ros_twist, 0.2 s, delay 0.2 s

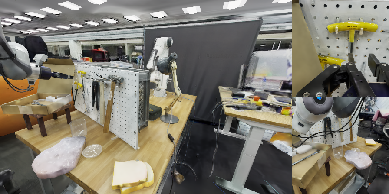R 620 395 332, 96 -13 -25, -14 -99 0, 29. Camera 147 -439 464, 84 45 -30, 48 -88 3

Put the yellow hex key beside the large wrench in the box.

twist: {linear: {x: -0.001, y: 0.001, z: 0.000}, angular: {x: 0.00, y: 0.00, z: 0.00}}
gripper: {position: 0.029}
